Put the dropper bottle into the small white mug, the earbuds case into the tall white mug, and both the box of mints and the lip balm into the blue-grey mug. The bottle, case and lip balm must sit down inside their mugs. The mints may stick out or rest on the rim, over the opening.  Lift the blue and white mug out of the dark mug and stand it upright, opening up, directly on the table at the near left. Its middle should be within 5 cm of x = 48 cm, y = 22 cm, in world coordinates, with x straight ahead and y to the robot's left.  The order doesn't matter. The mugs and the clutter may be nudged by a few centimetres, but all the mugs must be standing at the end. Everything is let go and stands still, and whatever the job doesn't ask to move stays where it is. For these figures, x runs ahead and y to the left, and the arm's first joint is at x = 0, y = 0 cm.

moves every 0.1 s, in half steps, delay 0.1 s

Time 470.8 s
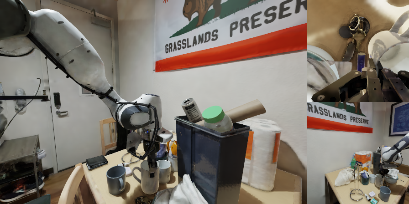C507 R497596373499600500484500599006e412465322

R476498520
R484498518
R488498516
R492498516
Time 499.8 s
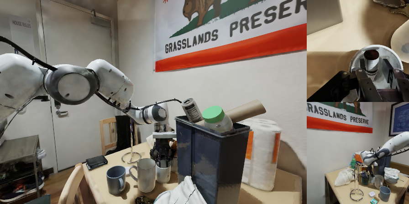C507 R512606398502592461400500495033e434496344

R498480498
R498462498
R498438498
R496418498
R492418496
R488424496498498504500
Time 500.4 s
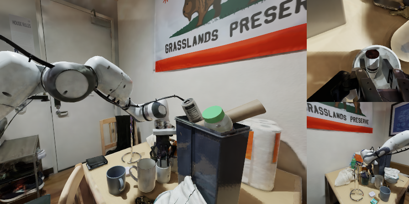C507 R514598398504592461400502496033e433494343

R484438498498494504500
R480450500500492506500
R474452500500490504500
R468452498502488504500
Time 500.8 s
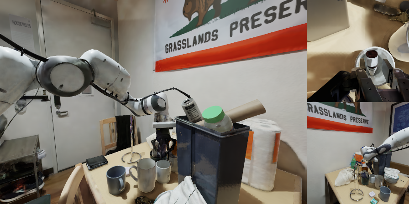C507 R514591399506592462400504494033e431490342

R458448497504486502529
R450444499506486498529
R438442503512482494526
R428440505516480492516
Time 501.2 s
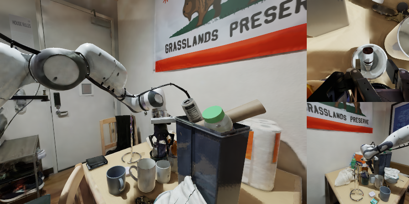C507 R511585401509593465401506489056e427484340

R402438507522474488507
R382436508528472484500
R350444508530466478500
R326450504528464474500
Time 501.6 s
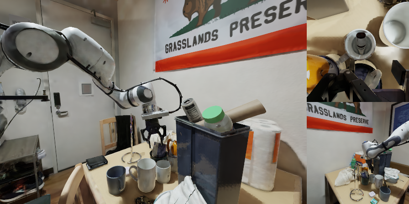C507 R499578408521596481404516478063e416473333

R310472495516462472500
R306492489504464470500
R310520485486464470500
R320538490476466472500
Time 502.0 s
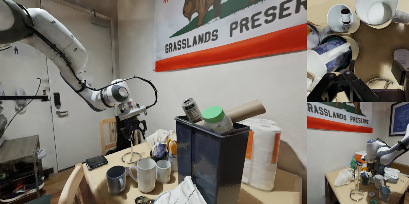C507 R473576412537592491413531461063e400462326

R340562496458472477500
R358578498444478481500
R394594505430488489500
R424608517424494495500
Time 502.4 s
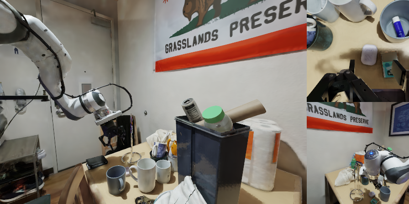C507 R448587410549584475424527442063e396464333

R458608527428500499500
R478606532434502501500
R494588526448500501500
R504568520458498501500
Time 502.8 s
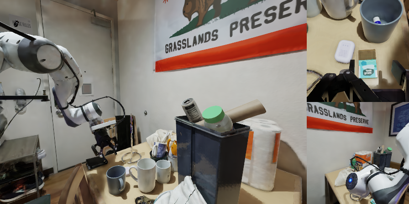C507 R440604411551569449425506434063e402478352

R508534516472498502500
R510506514484498502500
R508488512490498502500
R506480510494498500500
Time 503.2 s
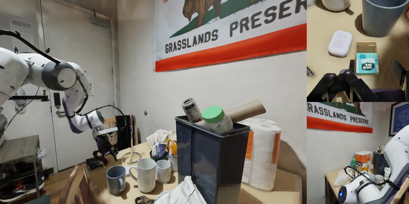C507 R441609413550566444425501434063e405486359

R504480506494498500500
R502484504494498500500
R502488502
R502494500
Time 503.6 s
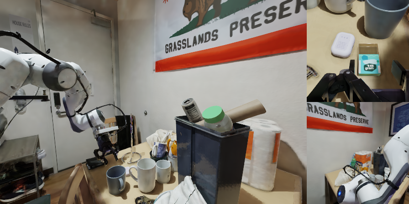C507 R441607413551565443426501433063e405486360

R500498500
hold
hold
hold
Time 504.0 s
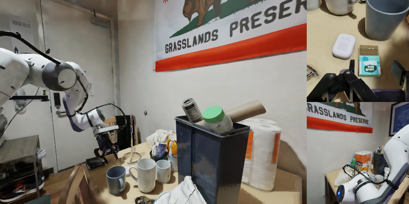C507 R441607413551564443426500433063e405487360

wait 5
R502516494
R506530490
R510544486
R512554486
R512554490
R512550494
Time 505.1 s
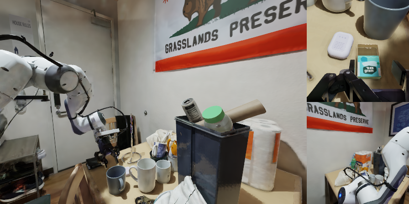C507 R443613411550563441425497434063e406489361

R510538498506498498500
R508528502506498498500
R506518504506498498500
R506512506506498496500
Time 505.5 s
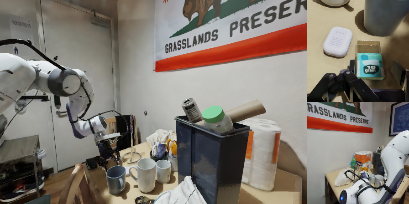C507 R443617409550563440425497434063e407491362

R506508508506498496500
R506508508508498496500
R506508508506498498500
R504508508506498498500
R504506504506498498460
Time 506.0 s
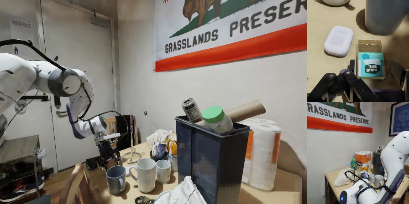C507 R444617410550564442425498433063e407492363

R502504500504500498460
R500502498502500500460
R500502494500500500460
R500500494500500500460
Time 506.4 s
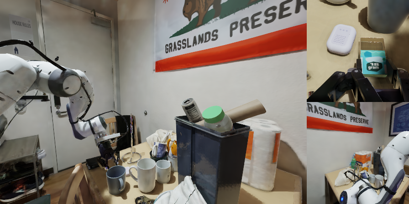C507 R444618411551564443425500433043e407492363

R500500494500500500460
R498500494500500500460
R498500494
R498500494
R498500496
R498500496
